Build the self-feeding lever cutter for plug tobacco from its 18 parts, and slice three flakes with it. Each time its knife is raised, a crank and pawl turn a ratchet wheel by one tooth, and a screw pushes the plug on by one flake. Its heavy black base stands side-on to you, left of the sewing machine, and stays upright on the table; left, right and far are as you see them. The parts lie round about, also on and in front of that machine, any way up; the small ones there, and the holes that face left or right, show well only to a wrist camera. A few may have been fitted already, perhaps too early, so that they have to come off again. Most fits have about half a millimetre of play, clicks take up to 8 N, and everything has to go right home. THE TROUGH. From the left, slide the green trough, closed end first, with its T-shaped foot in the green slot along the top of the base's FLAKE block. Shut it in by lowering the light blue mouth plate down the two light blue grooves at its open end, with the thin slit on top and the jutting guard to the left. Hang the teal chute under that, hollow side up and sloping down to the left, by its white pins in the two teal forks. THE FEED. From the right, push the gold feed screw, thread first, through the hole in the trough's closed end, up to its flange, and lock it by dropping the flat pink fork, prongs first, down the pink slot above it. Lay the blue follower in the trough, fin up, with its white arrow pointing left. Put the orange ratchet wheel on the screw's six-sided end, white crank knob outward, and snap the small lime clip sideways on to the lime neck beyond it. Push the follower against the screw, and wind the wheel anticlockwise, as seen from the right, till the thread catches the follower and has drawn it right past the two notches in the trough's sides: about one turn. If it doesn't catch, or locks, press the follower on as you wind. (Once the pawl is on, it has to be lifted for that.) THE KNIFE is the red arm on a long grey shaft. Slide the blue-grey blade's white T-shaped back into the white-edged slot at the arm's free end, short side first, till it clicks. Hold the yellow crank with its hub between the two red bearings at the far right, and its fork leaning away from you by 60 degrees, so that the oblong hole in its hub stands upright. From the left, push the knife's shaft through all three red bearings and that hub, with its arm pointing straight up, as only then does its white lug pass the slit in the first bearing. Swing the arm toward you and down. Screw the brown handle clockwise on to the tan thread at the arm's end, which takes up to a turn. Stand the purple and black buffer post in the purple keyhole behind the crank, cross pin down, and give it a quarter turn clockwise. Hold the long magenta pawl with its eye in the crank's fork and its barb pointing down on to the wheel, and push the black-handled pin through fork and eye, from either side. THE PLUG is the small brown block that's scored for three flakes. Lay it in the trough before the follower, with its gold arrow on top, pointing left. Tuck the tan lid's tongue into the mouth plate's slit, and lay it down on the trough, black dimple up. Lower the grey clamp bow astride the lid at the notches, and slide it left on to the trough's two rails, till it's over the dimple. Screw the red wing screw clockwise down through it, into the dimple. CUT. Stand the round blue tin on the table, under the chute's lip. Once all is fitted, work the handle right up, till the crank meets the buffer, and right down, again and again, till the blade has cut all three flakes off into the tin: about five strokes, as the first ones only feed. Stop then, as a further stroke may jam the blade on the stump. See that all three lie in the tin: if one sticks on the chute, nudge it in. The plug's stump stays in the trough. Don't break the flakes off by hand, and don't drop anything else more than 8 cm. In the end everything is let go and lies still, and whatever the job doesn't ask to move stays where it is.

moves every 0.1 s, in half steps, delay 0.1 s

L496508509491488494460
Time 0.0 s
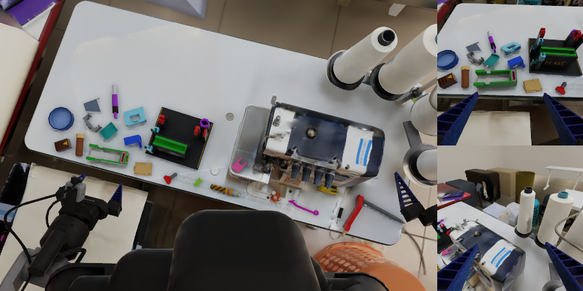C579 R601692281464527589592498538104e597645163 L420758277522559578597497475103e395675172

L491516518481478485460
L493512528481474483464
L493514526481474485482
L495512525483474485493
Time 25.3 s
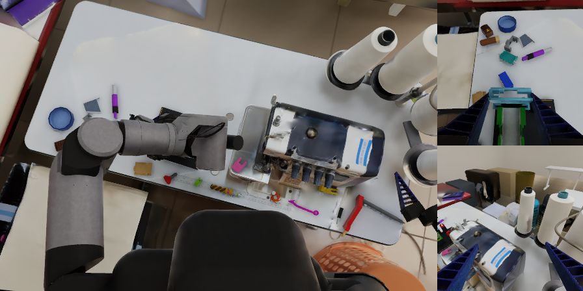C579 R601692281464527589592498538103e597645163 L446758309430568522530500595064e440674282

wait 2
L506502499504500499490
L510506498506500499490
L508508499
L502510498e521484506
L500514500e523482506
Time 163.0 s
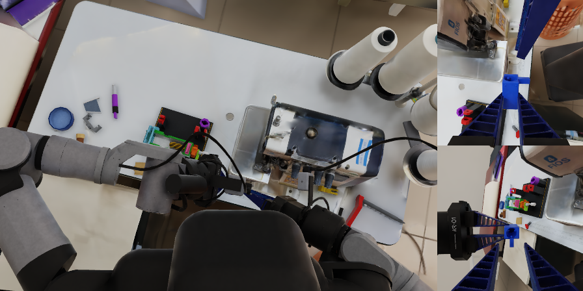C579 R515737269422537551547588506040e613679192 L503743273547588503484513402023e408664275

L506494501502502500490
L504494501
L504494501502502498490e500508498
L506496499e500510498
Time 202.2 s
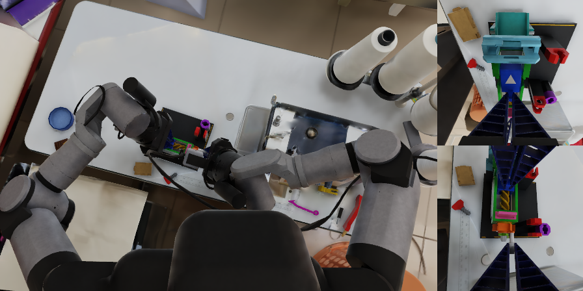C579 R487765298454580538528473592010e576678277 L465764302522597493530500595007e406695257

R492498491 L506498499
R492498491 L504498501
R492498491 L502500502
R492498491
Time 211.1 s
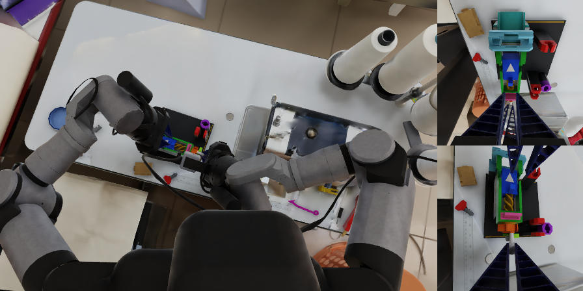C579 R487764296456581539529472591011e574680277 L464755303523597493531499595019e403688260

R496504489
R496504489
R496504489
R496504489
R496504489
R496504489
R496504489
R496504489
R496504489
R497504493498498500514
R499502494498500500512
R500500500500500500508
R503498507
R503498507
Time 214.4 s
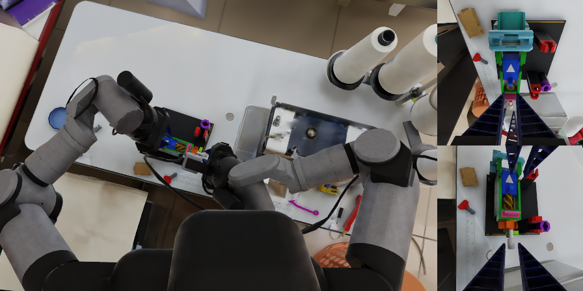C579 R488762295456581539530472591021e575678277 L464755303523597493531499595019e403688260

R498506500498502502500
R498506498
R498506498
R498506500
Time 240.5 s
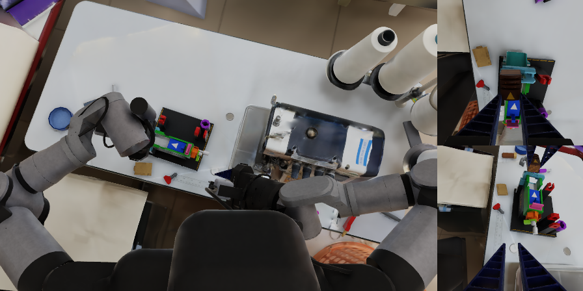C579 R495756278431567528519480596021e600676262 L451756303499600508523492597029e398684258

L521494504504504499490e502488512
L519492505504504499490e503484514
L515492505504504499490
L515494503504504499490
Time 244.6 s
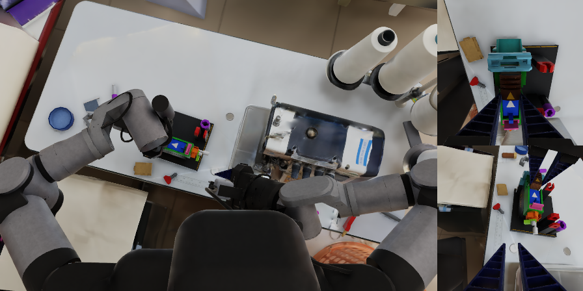C579 R495756278431567528519480596021e600676262 L459764304497600502533499594029e406685265

L500514500
L500512500
L502512500
L502512500
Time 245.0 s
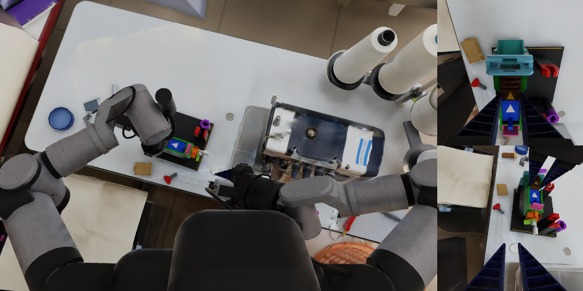C579 R495756278431567528519480596021e600676262 L459766305496600500533501594029e408686266

L502514500
L502514500
L500512500
hold
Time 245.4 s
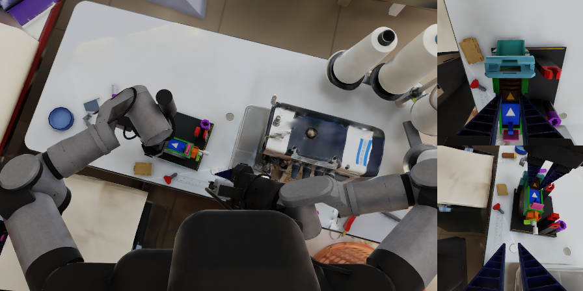C579 R495756278431567528519480596021e600676262 L459767304496600500533501594029e409687266

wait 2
L500500500500500500514
L500498502500500500511
L500498502500500500508
hold
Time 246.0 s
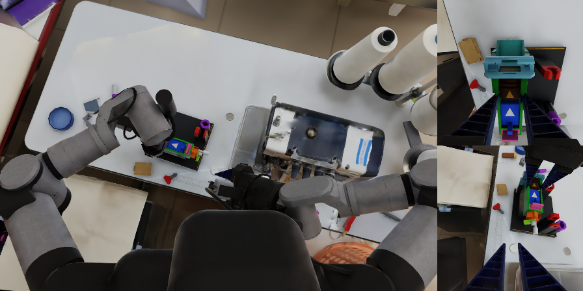C579 R495756278431567528519480596021e600676262 L459767305496600500533501594038e409687266

hold
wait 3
L500476498
L498454498
L471458499501494496500
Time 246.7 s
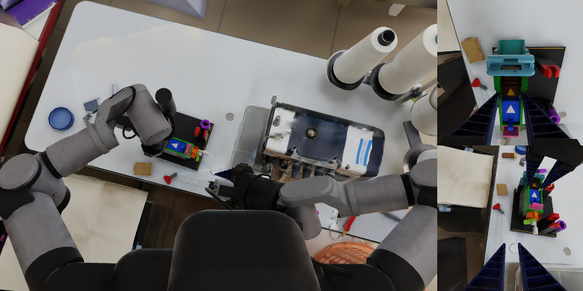C579 R495756278431567528519480596021e600676262 L459763305496600500533501594038e406685265

L444474494501486492500
L445488490501486494500
L452506484501488492515
L447522479498486490515
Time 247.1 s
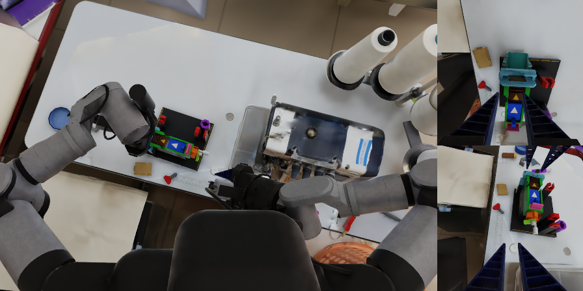C579 R495756278431567528519480596021e600676262 L449759304502600501525498597044e398681259

L434532476499482492509
L465520484499490494500
L477532476497492494500
L478546471498488490500
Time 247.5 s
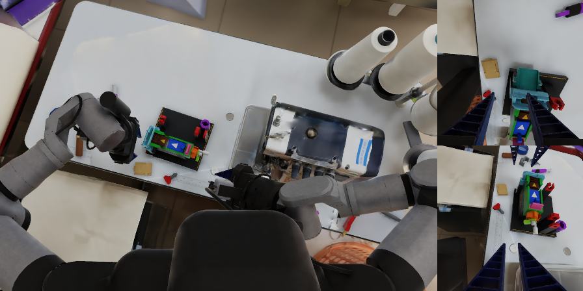C579 R495756278431567528519480596021e600676262 L441765300508600501516498599052e391681251

L468558459496486491500
L479538473499492494500
L487532476499494494500
L492532479499494494500
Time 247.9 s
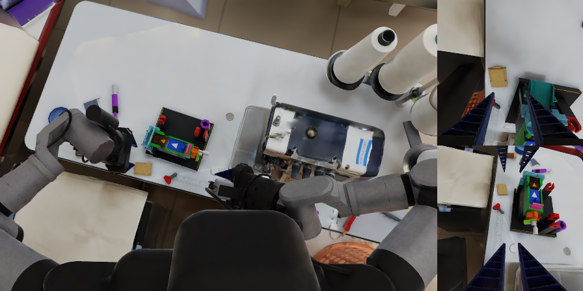C579 R495756278431567528519480596021e600676262 L437773295513599501510498600052e388683245

L491532473497494494500
L494524481499496496500
L495520483499496496500
L495516487
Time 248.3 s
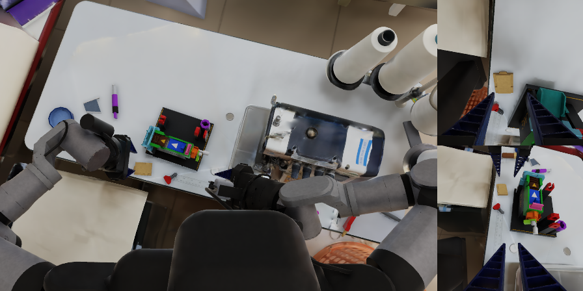C579 R495756278431567528519480596021e600676262 L436778291517599500506499600052e387684241

L496514489498496498500
L497512493
L499510492
L498510490500498498500
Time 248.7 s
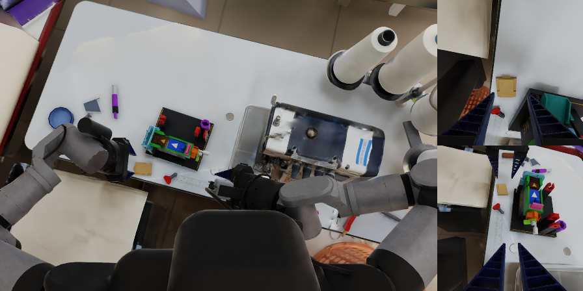C579 R495756278431567528519480596021e600676262 L435780289517599500505499600052e386685240

L498510490
L496510491
L499506494
L499504496
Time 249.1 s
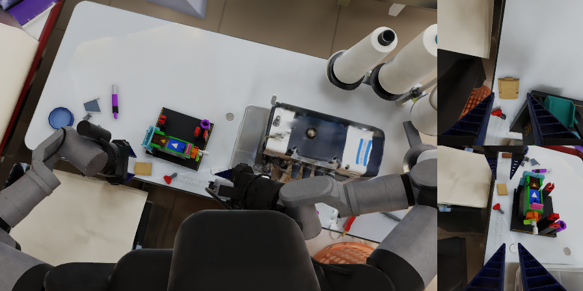C579 R495756278431567528519480596021e600676262 L435782288518598500504499600052e386685239

L499504496
L499502496
L499502496
L499502496
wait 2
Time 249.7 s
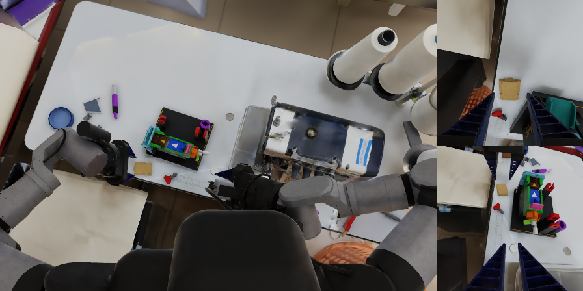C579 R495756278431567528519480596021e600676262 L435782288518598500504499600052e386685239

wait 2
L502512500499500496500
L504522497501502492500
L503522495499500494500
L502518498
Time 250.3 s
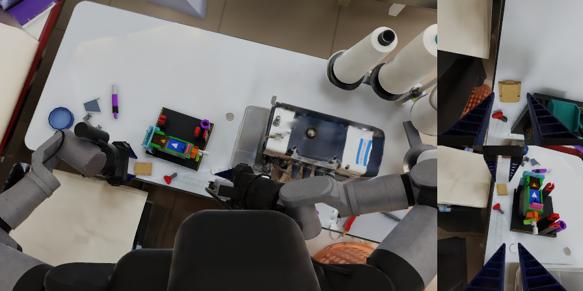C579 R495756278431567528519480596021e600676262 L435785287521598500505499600052e387686238

L504516501
L504512501
L502506502
L502506502
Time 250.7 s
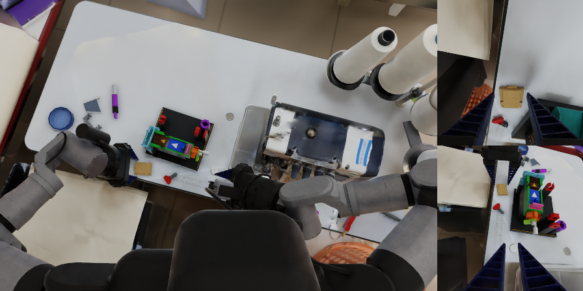C579 R495756278431567528519480596021e600676262 L435787287521598499504500600052e388688238

L502508502
L504510501
L505510503
L503506504
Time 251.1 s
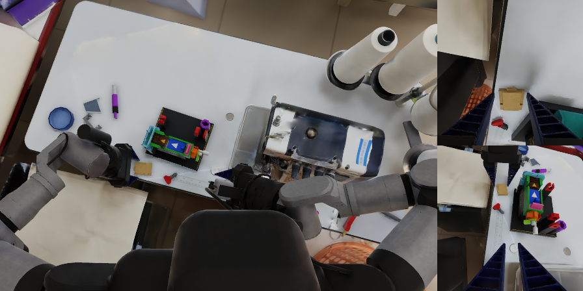C579 R495756278431567528519480596021e600676262 L436789287521598499504500600052e388689238

L501502504500500498460
L500502502500500498460
L501502506502500500460
L499502504502500500462
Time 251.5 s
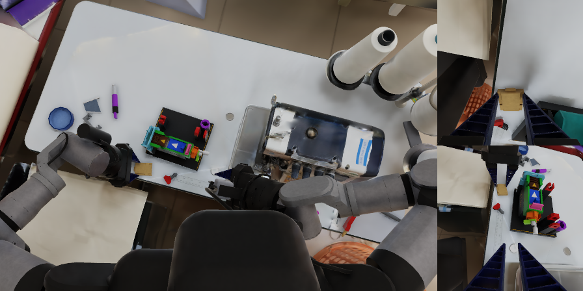C579 R495756278431567528519480596021e600676262 L436789287522597499505500600038e389689238

L498502502502500500462
L498502500500500500462
hold
hold
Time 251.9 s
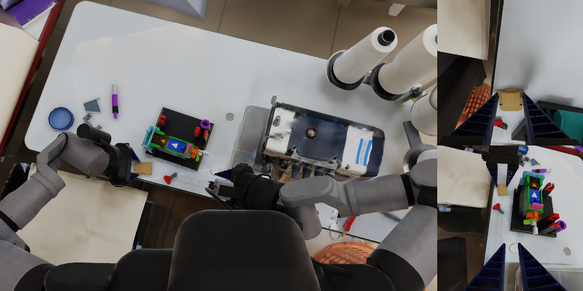C579 R495756278431567528519480596021e600676262 L436789288523597500505499600038e388689238

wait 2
R492496501493504505530 L498490502502502498490
R485492505488508510530 L499478504503506495490
R483490509486508513517 L501470508505506495490
R485492507488506510500 L503474507505506495490
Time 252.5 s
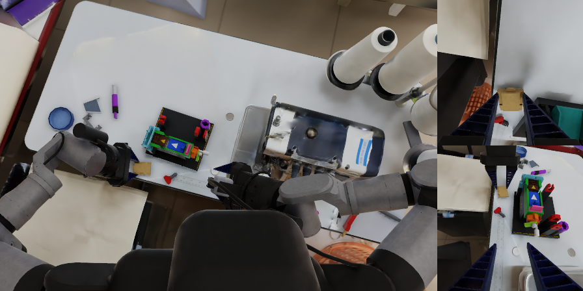C579 R492755278428564525524489596050e600676262 L436786288525597501508497600038e387687237

R485492509488508510500 L505474507508510488490
R479488508484510513500 L504472511509514484490
R477488506483510515500 L501472514511516484490
R477488508483510515500 L501474516513514483490
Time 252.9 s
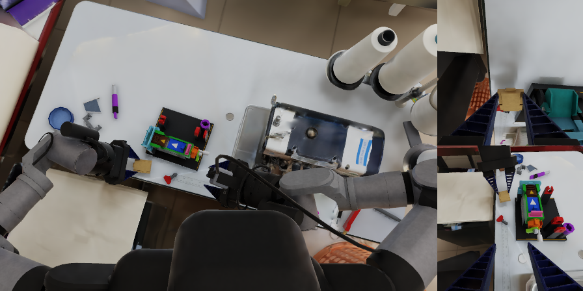C579 R489753279424560523530502595050e600677261 L437781290535594504518489598038e385685236

R479490508483510515500 L501474514514514485490
R479488508483510515500 L501474514512514486490
R479488506483510515500 L501472514514514485490
R479488508483510515500 L500472512514514485490
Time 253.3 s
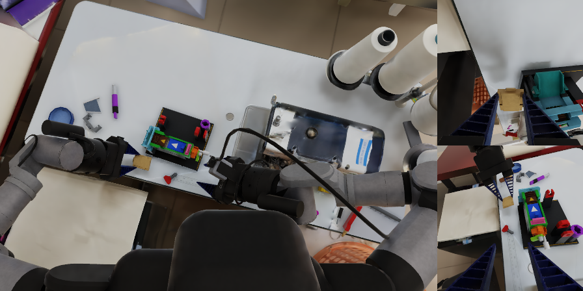C579 R485750281419555521536518591050e600679261 L438775293546589508527477593038e384684233

R479488508483510515500 L500472512513514483490
R479488508483510515500 L500470512513514483490
R479488506483510515500 L502472510514512485490
R479488508482510513500 L504472511514512485490
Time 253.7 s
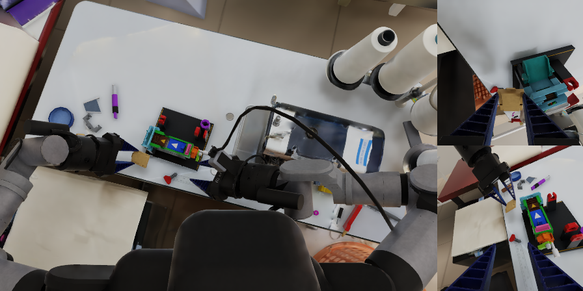C579 R481748282415549521539532586050e599681260 L438770295555583511533466588038e383684231

R479488508483508515500 L506472509516512485490
R479486508483508515500 L504470511516512485490
R481490508482510513500 L506472509516512485490
R479486508483510515500 L506470511516512485490
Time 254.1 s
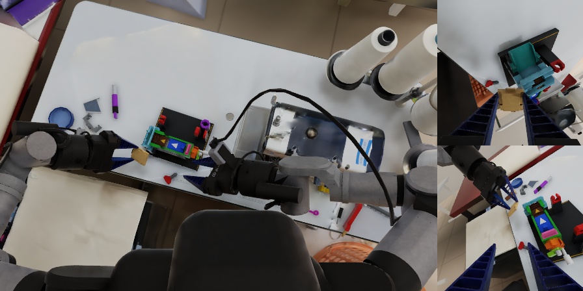C579 R477745283411542520541548577050e598684259 L440764297566574515538450578038e384686230

R481488508483510515500 L505470507515512483490
R481488508483510515500 L504470509517512483490
R481488506483510515500 L503470507517510485490
R481488508483510515500 L506470509517510485490
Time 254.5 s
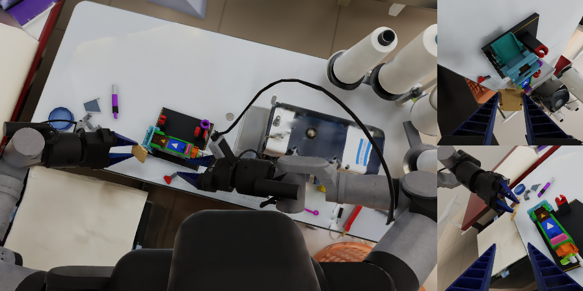C579 R473743284409534522540562567050e597688257 L441758298575564517538437567038e385688229

R479488508481510516500 L507470507517512485490
R479488508481510516500 L506468509517510485490
R481486508483510515500 L506464511519510484490
R481488508483510515500 L506466509520510486490
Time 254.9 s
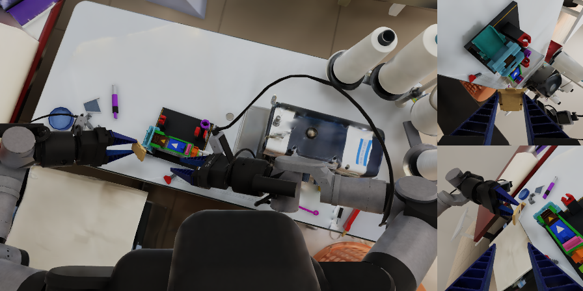C579 R469740286407527524536575555050e595693254 L442752299583553518536425555038e387691229

R489492504490506510500 L503478507511506492490
R489494504490506510500 L505478507510506490490
R485490507486508513500 L507470507518510487490
R483488507483508515500 L507466507519510484490
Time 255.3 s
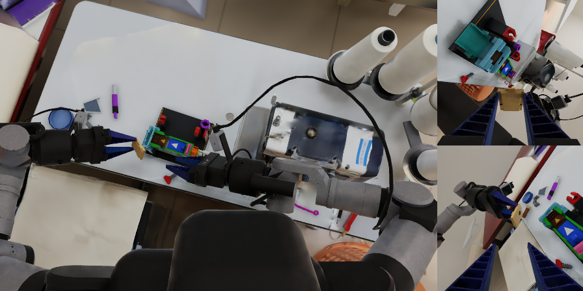C579 R466738287406522527532583546050e593696252 L443748300588544518533417545038e388693231

R489492504490506510500 L503476506510504490490
R489494504490506510500 L503478506511504492490
R487492506484508513500 L505470505518508488490
R485490509483508515500 L507466507519510484490
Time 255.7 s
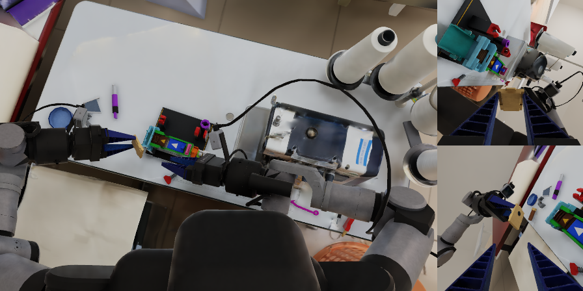C579 R464737287406517529528588538050e591699250 L444744301591537518529411536038e390694232

R489492506490506510500 L505476507512506490490
R491494506492506510500 L505476505513504492490
R491494506488506512500 L505472503516506489490
R491494506486506513500 L505472503516508487490
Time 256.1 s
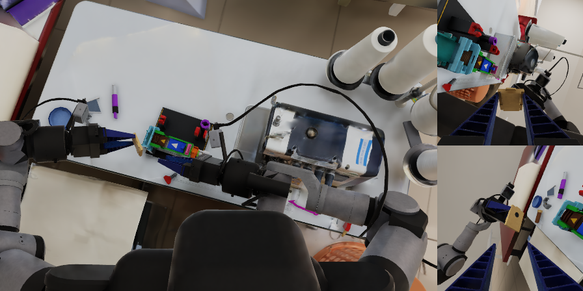C579 R462735288406511532521593529050e589703248 L445739301594529517524406525038e392696234

R491494506488506512500 L505474505514506489490
R493496503493504507500 L503482506509502494490
R495498505493504505500 L503482504507504495490
R495496505493504507500 L504480501511506492490
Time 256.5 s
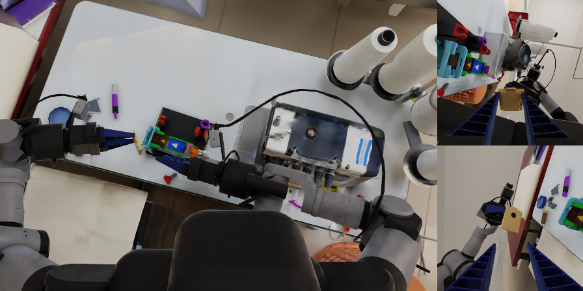C579 R460734289406507535516596522050e587705246 L445736301596522515520403516038e393696236

R495496505492504510500 L505478503511504492490
R495498505492504510500 L503480504509502492490
R494498503493502507500 L503480504511504492490
R494498503493502507500 L503484504509504492490
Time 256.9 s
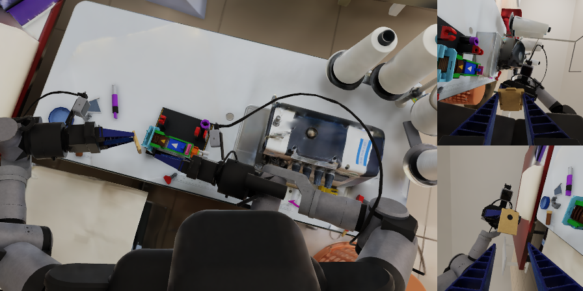C579 R460734290407503537510598516050e585707244 L446733301598516514515401508038e394697238

R494498501495502505500e492512487 L503484504507502495490e498490511
R496498501e494510487 L502486502506502497490e493488505
R497498505495504507500 L502496500
R495494505492506510500 L502496502
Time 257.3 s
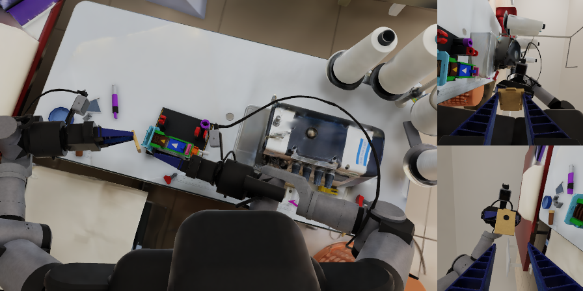C579 R459733291407501538507599513050e584708243 L446731302598513513513401505038e394696240

R495498505490504510500 L500496502
R495496505492504510500 L500496500
R494498503493504507500 L500494500
R494496503493504507500 L500496500
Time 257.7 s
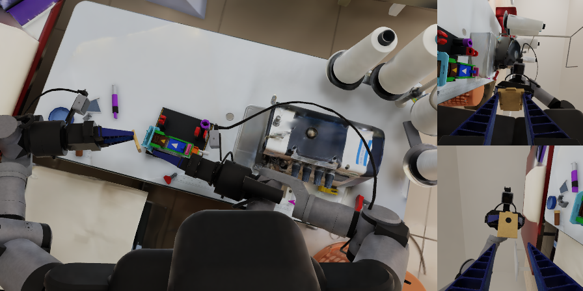C579 R458733291409498541501600507050e582710241 L446731302598513513513401505038e394696240

R497498505495502505500
R496498503495502507500
R494498503493504507500 Le493488503
R494498503491504508500 Le491488504
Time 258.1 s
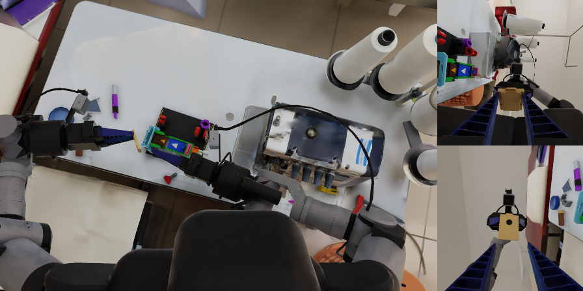C579 R457732292410495543495600503050e580712239 L446730302598512513512401504038e394695240

R497496505492504510500 L500506500
R497496505494504509500
R495498505493504507500
R495498505493502507500
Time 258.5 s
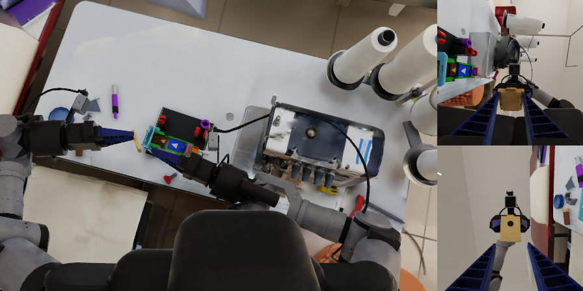C579 R456731293411492546490599498050e578713238 L447730302598513513512401505038e394694240

R496498503497502505500
hold
hold
hold
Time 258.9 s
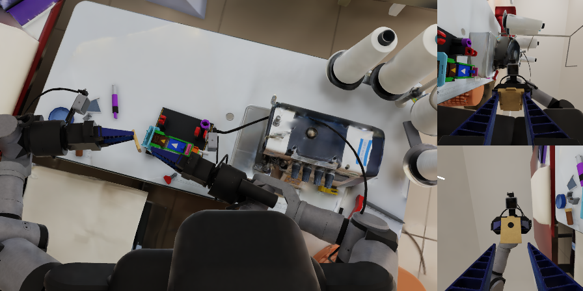C579 R456731293412491547488599496050e577714237 L446730302598513513512401505038e393694240

hold
R493498503
R487498506
R485498507498500498500
R487498508
